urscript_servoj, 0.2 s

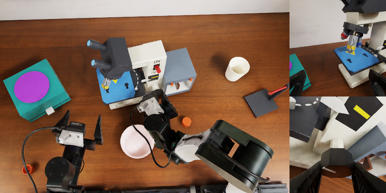R joints 51 109 32 48 47 -12, 339 -27 81, 95 1 -32, 18 -84 52, 42. L joints -4 1 1 -4 5 3, 240 211 189, 98 -18 -8, -18 -98 -5, 92. Camera 24 44 888, 37 -3 -93, -4 -100 1
servoj([0.8859, 1.9057, 0.5588, 0.8415, 0.8201, -0.2080]) # right
rq_move(138) # right
servoj([-0.0660, 0.0233, 0.0231, -0.0771, 0.0870, 0.0579]) # left
rq_move(0) # left

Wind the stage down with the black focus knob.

servoj([0.9183, 1.9696, 0.5781, 0.9217, 0.9313, -0.4968]) # right
rq_move(166) # right
